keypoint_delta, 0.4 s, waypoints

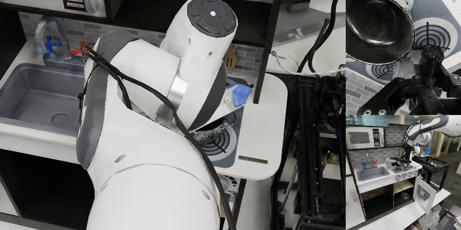R -31 681 608, -23 90 36, -84 -1 -54, 29. Camera 776, 0 76 64, 100 0 0

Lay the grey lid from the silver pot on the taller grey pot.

R500502500477500485525500516
